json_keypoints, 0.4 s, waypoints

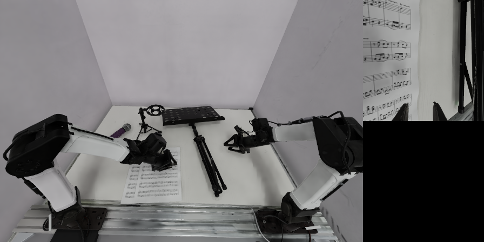R 323 -243 80, 24 74 -63, -6 66 75, 48. L 216 47 65, 25 -60 -76, 5 -77 63, 30. Camera -169 14 676, 76 -1 -66, 1 -100 2
{"right": {"points": [293.7, -331.7, 154.6, 324.8, -264.9, 54.1, 320.8, -220.6, 105.0]}, "left": {"points": [186.0, 119.5, 156.0, 217.4, 28.2, 80.6, 214.8, 66.5, 49.4]}}

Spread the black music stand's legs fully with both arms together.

{"right": {"points": [299.6, -308.9, 156.5, 314.3, -223.9, 67.6, 312.8, -191.4, 119.7]}, "left": {"points": [195.0, 68.0, 172.4, 240.6, -36.1, 125.0, 232.4, -4.9, 80.5]}}
